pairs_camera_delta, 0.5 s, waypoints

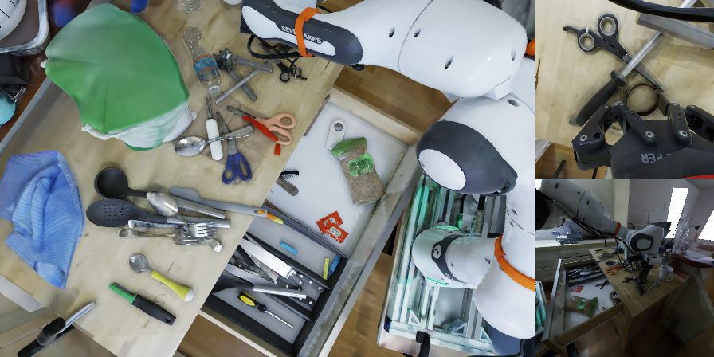R 11 -389 801, 0 13 99, -99 -15 2, 56. Camera 754, 0 -13 -99

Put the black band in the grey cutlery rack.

position x=+0 y=-8 z=-58 grip=-40
